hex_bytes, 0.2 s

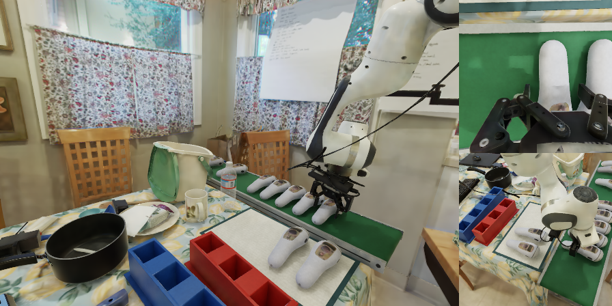R 375 421 746, -9 99 10, -66 -13 74, 75. Camera 471, 1 27 96, 100 -4 0

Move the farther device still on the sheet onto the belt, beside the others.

7FF7E87847F17F97FF1B3
